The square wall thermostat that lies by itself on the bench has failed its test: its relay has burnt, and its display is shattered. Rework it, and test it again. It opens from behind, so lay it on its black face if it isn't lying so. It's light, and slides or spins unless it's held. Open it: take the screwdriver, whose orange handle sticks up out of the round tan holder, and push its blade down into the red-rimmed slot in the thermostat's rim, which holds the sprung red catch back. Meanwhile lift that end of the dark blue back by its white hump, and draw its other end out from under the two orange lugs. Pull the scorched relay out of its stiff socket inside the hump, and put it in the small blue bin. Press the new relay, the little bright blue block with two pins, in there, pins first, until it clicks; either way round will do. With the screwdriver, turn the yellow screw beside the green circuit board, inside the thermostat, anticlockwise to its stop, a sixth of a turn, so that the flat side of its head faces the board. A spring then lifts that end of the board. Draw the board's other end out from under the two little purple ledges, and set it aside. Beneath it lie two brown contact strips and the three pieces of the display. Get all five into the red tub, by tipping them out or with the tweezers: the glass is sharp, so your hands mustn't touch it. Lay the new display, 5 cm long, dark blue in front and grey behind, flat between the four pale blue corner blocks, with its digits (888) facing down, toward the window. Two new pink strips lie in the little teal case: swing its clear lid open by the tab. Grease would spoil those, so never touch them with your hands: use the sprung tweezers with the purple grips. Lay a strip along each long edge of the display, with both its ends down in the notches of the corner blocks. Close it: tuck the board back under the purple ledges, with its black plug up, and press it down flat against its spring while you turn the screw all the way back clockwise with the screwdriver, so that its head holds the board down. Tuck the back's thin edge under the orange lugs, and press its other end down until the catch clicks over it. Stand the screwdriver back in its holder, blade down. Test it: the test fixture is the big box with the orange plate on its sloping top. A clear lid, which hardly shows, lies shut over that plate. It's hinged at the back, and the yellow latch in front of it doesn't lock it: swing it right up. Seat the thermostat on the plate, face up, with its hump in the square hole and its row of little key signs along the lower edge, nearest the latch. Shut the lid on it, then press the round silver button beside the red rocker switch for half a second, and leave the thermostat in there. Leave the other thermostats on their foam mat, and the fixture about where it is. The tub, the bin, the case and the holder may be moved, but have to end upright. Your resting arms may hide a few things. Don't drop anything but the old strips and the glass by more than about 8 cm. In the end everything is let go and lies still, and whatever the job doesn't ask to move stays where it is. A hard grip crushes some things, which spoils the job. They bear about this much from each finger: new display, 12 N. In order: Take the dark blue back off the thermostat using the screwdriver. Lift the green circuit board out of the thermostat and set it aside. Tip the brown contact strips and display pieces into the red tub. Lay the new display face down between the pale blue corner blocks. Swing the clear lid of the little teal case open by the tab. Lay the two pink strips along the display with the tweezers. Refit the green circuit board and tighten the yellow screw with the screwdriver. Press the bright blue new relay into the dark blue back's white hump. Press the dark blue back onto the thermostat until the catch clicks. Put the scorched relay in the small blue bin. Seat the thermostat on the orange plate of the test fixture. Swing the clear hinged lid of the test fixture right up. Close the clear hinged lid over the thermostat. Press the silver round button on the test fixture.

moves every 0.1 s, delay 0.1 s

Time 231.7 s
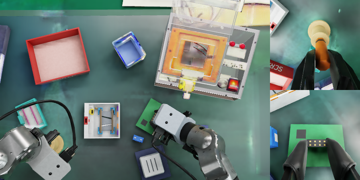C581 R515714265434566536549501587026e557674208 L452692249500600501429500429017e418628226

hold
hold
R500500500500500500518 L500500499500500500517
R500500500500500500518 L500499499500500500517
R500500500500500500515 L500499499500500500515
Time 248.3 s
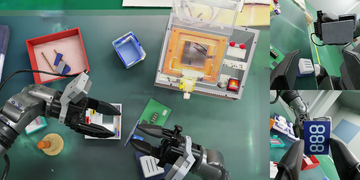C581 R501671256409474531541439568036e552676198 L494673260595504471483428433058e429654237

L503487495489500493500
L500496500
hold
hold
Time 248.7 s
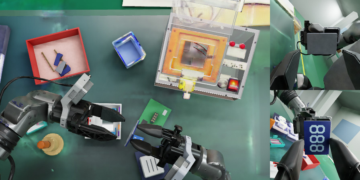C581 R501671256409474531541439568036e552676198 L496669258595492471476421443058e430656236

hold
L503499499
L506498497
L512497495
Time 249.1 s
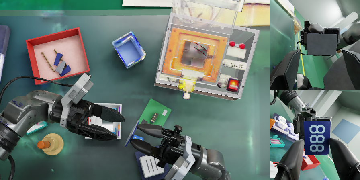C581 R501671256409474531541439568036e552676198 L496669258595492471477421444058e430656236

L516497494
L515498495
L511499497
L506500498
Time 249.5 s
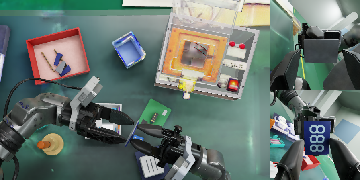C581 R501671256409474531541439568036e552676198 L501668256595492471476421444058e431657236

L503500498
hold
hold
hold
